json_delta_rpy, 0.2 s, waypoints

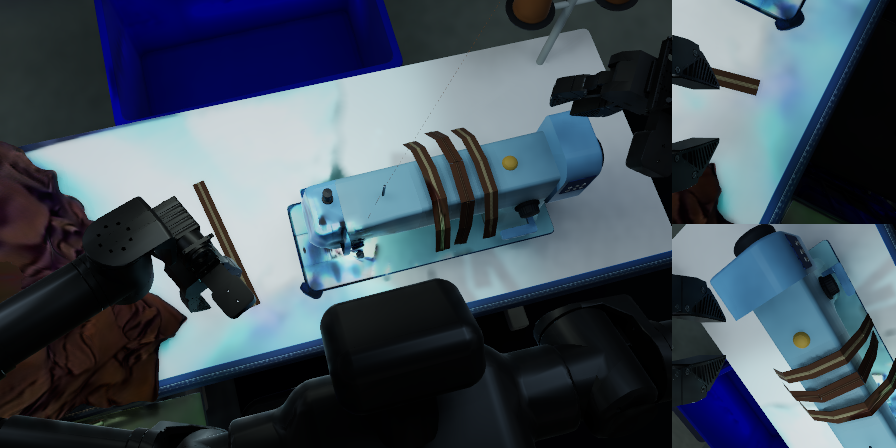R 386 -378 328, 37 22 -90, 42 83 38, 33. L 289 213 104, -4 -3 -100, -44 90 -1, 47. Camera -2 78 1252, 30 -8 -95, -25 -97 0

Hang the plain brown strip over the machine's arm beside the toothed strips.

{"right": {"position": {"x": 6.6, "y": -17.2, "z": 3.3}, "rotation": {"roll": 0.5, "pitch": -0.5, "yaw": -2.6}, "grip": 0.31}, "left": {"position": {"x": 2.5, "y": -40.9, "z": -71.6}, "rotation": {"roll": -0.8, "pitch": 2.6, "yaw": -13.7}, "grip": 0.42}}
